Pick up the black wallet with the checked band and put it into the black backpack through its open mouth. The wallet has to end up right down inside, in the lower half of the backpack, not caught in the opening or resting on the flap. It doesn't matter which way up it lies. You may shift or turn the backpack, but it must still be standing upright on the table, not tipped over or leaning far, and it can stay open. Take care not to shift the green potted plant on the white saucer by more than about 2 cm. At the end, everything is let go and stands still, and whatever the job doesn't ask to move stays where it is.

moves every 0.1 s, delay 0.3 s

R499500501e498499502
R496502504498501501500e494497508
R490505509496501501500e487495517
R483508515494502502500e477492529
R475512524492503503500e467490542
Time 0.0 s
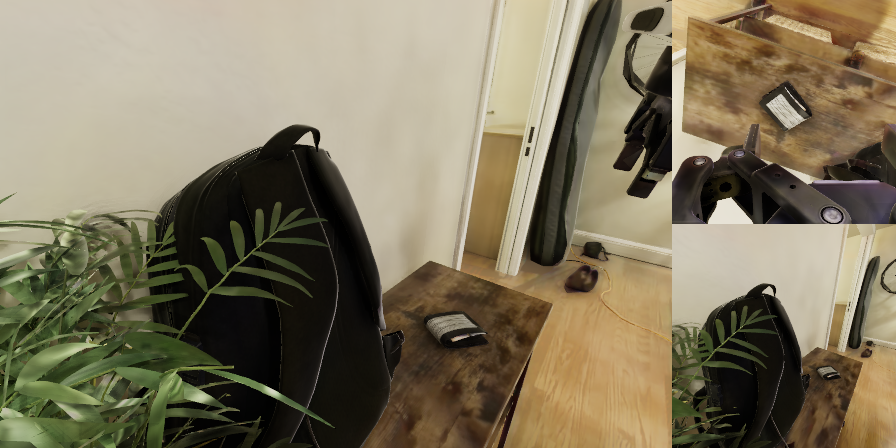C521 R599530361496597522457518411088e669423260

R469517531490504503500e456490554
R463525539489504503500e445492564
R459533546489505502500e434497571
R456542552489505501500e424504576
R455551556490506500500e417514577
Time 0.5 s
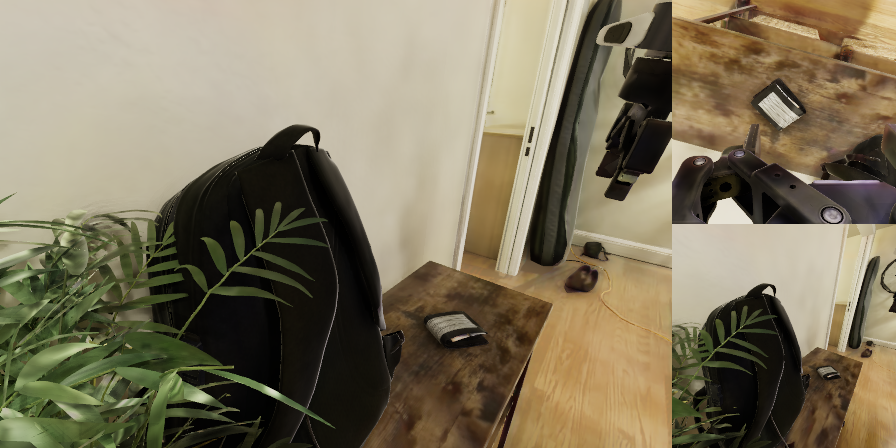C521 R594534365494599515453510412088e662421269

R454559559491506499500e412525577
R454568559492505499500e410536574
R455574559494505498500e408547569
R457579559497504497500e409558561
R459583557499503497500e412567553
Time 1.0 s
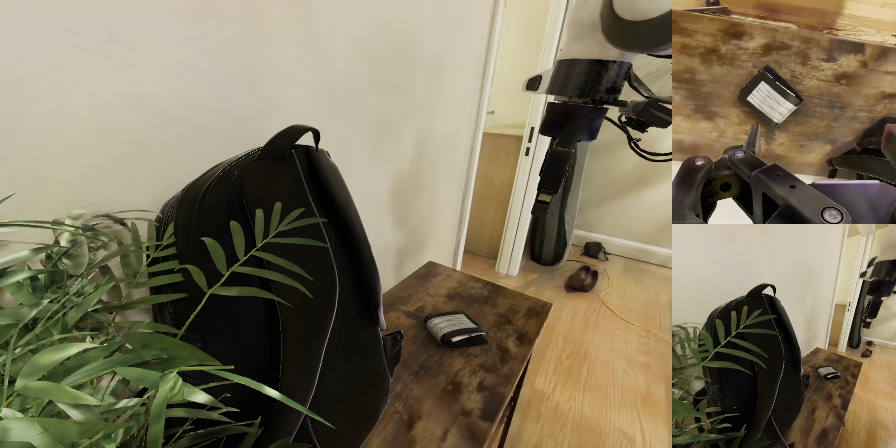C521 R581549379493600501445497416088e639423291

R462585553500501497500e418574545
R466585548502500496500e425578536
R469582543503499496500e433580528
R472578537504498496500e442579521
R474572532504497497500e451575515
